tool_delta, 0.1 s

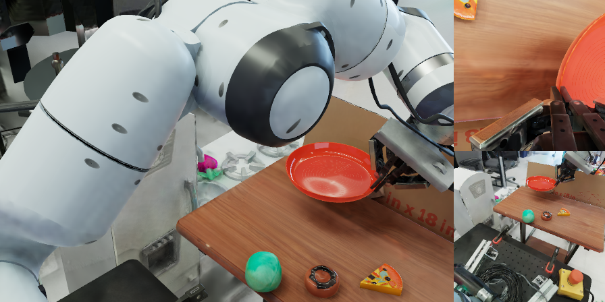R 279 637 825, -35 91 24, -73 -42 53, 3. Camera 751, 0 56 83, 100 0 0

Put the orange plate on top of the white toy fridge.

R498499501500499500497
